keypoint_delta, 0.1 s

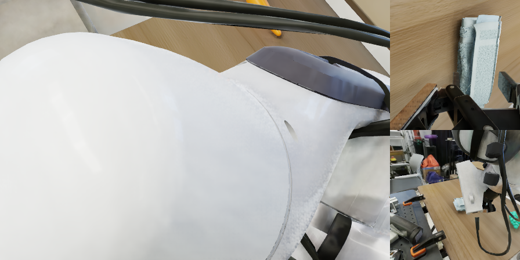R 141 724 332, -13 80 59, -19 -60 77, 53. Camera 811, 0 86 51, 100 0 0

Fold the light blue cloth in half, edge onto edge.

R488429513515528411497526494
